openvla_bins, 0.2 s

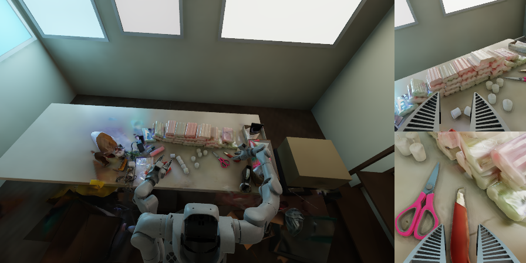R 331 222 1482, -44 26 86, 62 -60 50, 56. L -211 190 1154, 26 -43 87, 88 47 -3, 56. Camera 1327, 3 -63 -78

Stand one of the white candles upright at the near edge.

129 124 119 128 128 128 123 129 133 132 122 142 132 117
